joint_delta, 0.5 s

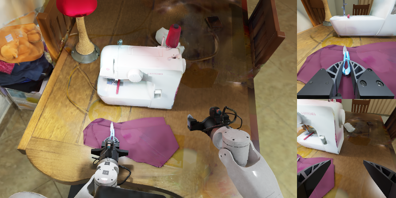R joints 101 27 -110 -120 76 44 -22, 489 -217 195, 74 27 -62, 34 -94 0, 89. L joints 114 -85 -66 -110 -12 21 36, 399 127 16, 85 13 -50, 15 -99 0, 20. Camera 3 2 1039, 53 0 -85, 15 -98 10

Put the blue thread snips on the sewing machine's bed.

R500500500500500500500501 L477488486408474605501480
